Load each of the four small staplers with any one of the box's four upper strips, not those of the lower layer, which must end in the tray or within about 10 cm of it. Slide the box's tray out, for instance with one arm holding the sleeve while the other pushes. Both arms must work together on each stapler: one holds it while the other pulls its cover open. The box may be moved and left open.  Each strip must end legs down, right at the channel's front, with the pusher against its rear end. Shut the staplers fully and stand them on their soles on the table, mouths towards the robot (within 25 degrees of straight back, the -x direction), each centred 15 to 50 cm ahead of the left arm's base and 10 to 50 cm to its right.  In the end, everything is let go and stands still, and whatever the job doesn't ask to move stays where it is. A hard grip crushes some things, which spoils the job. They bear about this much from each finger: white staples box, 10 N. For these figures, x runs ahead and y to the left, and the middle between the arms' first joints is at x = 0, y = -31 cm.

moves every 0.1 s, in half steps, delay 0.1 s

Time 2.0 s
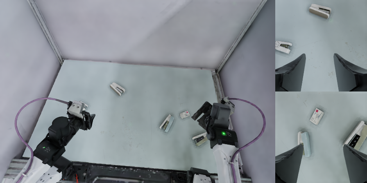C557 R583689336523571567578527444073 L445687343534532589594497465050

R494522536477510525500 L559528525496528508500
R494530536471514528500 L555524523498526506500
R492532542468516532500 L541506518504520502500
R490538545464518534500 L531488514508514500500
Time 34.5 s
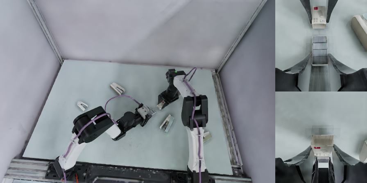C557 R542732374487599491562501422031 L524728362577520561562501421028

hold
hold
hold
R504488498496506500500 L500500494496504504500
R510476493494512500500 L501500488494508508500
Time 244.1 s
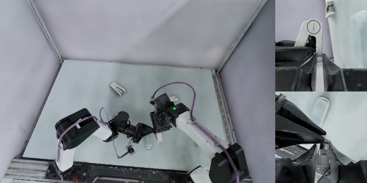C557 R528708326472595517592521533022 L527709325595518474487597520008

R501492512 L496512508498494504492
R500494506 L496512504
R500494502 L496514500
R498496502 L496514498
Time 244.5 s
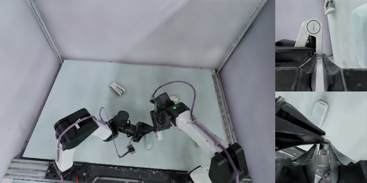C557 R529707328473594519592520533022 L527709326595519476486597520008

R498496500 L496514498
R498496500 L496514496
L496514496
L498514494
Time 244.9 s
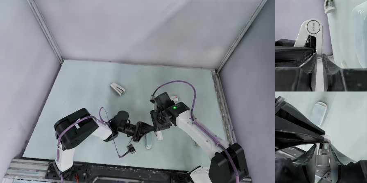C557 R529707328473594520592519533022 L527709327595519477486597520008

L498514494
L498514494
L498514494
L498514494
L498514494
R500500496498500500490 L498512494
L498512494
L498512494
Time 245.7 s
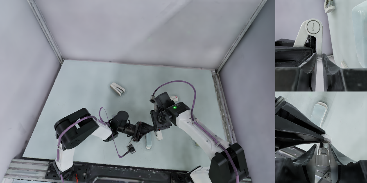C557 R529707328473594520592520533022 L527709327596519477486597520008

L498512494
L498512496
L498510496498502504514
L498510496498502504513
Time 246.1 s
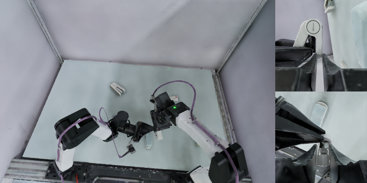C557 R529707328473594520592520533021 L527709327596519477486597520008

L498508496498502504512
L506484502504502496500
R500504496 L512464507509502489500
R498504496 L513462509509502487500
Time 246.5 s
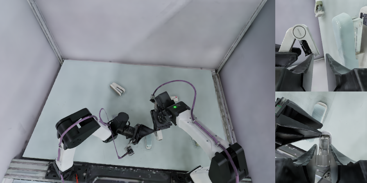C557 R529706328473594520592519533021 L525715325594524475479597515020

R500504496 L513462509509500487500
R500504496 L501462510509502489500
R500504496 L487464511508502492500
R500504496 L475468511506502494500
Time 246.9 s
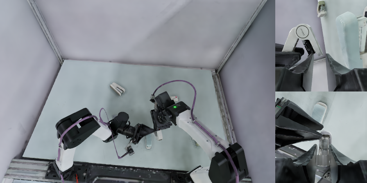C557 R529706328473594520592519533021 L525714325594522475481597516020

R500504496 L469472514504500496500
R500504496 L467482512
R500504496 L472498503
R500504498 L474504501
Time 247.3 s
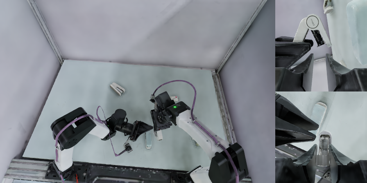C557 R529706328473594520592519533021 L523709327595519475486597520020

R502504498 L474504501
R502504498 L470502504498496502500
L468500506
L474500503
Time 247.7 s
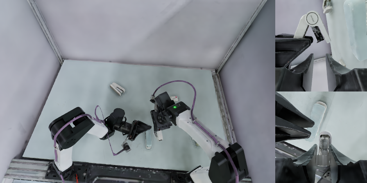C557 R529707328474594519593519533021 L521709328595520475485597520020

L482496503
L486496501
L486498501
L486498501
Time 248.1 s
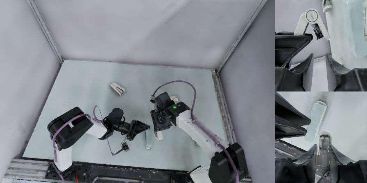C557 R529707328474595519593519533021 L520709328595520475485597520020

L486500501
L488500501
L494502500
L498504500
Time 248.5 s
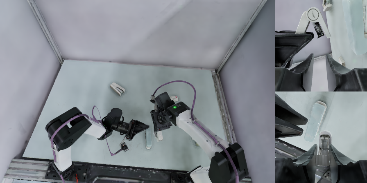C557 R529707328474594519593519533021 L518708328595519476485597520020

L500506500
L500504500
hold
hold
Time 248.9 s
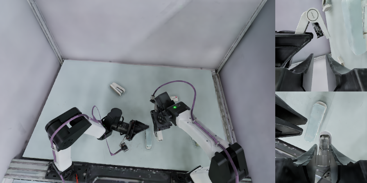C557 R529707328473594520593519533021 L518708328595520476485597519020

R502490494500494498490 L486498505496496502500
R503480490498490496490 L470496508492492504500
R497474490500478492490 L451492511484484509529
R494468494504470492490 L441486513476478509529
R482468497505458490490 L433486512467472512521
